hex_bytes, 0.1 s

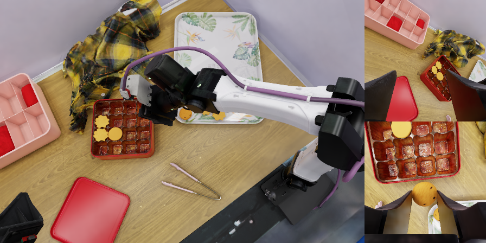R -82 637 220, -66 75 1, 5 2 100, 41. L -323 462 -37, -58 27 77, 60 -50 63, 84. Camera 752, -1 96 29, 100 1 0

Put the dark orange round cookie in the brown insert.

87079F85E8338067C1A1D800800800800800800000
